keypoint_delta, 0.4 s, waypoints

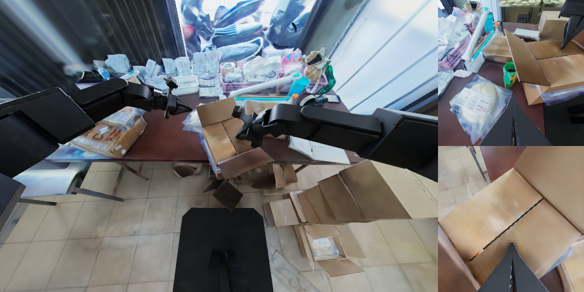R 74 406 273, -55 81 20, 33 -1 94, 0. L -125 387 398, 85 50 16, 18 0 -98, 0. Base. Camera 615, 0 87 50, 100 0 0

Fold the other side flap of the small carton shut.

R507495495498500494497501494 L499500500501501501501501501 B500500500
